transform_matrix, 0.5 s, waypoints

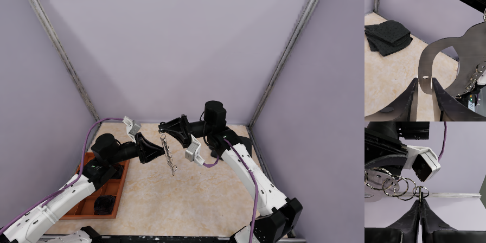R 288 13 461, -25 97 0, 0 0 100, 4. L 274 25 352, 37 -93 2, -86 -33 40, 17. Camera -68 -52 857, 70 -1 -71, 1 -100 2
right matrix: -0.967 0.005 -0.254 0.288 -0.254 0.004 0.967 0.013 0.006 1.000 -0.003 0.461; gripper: 0.004
left matrix: 0.364 -0.855 0.368 0.274 0.169 -0.328 -0.929 0.025 0.916 0.401 0.025 0.352; gripper: 0.017

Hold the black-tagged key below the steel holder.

right matrix: -0.939 -0.201 -0.279 0.277 -0.274 -0.050 0.960 0.006 -0.207 0.978 -0.008 0.466; gripper: 0.000
left matrix: 0.182 -0.923 0.339 0.285 0.054 -0.335 -0.941 0.030 0.982 0.189 -0.011 0.358; gripper: 0.002
